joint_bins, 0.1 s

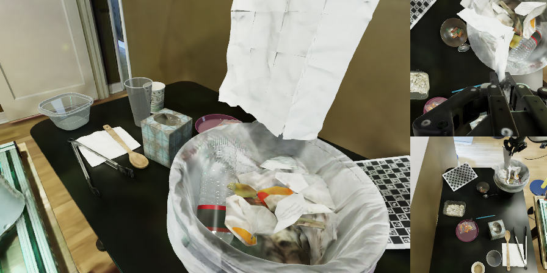R joints -37 -15 3 -114 -1 106 -123, 421 -292 522, 8 -11 -99, -100 2 -9, 9. Camera 126 -487 498, 55 62 -56, 76 -64 5

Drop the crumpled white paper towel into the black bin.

126 125 122 124 127 129 120 1
